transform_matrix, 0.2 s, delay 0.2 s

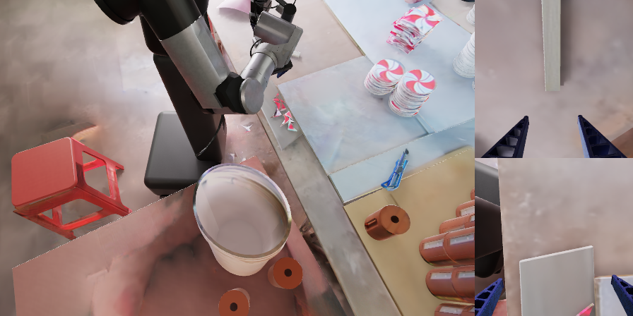R 204 23 56, -14 31 -94, 92 40 -1, 103. L 176 264 74, 2 -1 -100, -36 -93 0, 49. Camera 186 -665 850, -7 42 -91, 100 6 -5
right matrix: -0.371 0.918 -0.143 0.204 0.862 0.397 0.314 0.023 0.345 -0.007 -0.939 0.056; gripper: 0.103
left matrix: 0.934 -0.356 0.021 0.176 -0.356 -0.935 -0.012 0.264 0.024 0.004 -1.000 0.074; gripper: 0.049

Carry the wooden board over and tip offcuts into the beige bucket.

right matrix: -0.380 0.914 -0.141 0.204 0.861 0.405 0.308 0.023 0.339 -0.005 -0.941 0.055
left matrix: 0.935 -0.355 0.022 0.173 -0.355 -0.935 -0.013 0.264 0.025 0.004 -1.000 0.085; gripper: 0.050
